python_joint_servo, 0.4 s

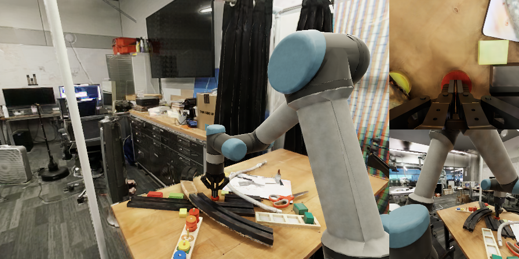R joints -197 -66 111 -134 -90 35, 568 -33 29, 1 0 -100, -79 -62 -1, 1. Camera 31 547 524, 73 -64 -25, -66 -75 -2
arm.servo_j([-3.439, -1.160, 1.930, -2.346, -1.569, 0.610])
arm.gripper.move(0.001)

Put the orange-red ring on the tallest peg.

arm.servo_j([-3.436, -1.151, 1.917, -2.339, -1.569, 0.614])
arm.gripper.move(0.000)
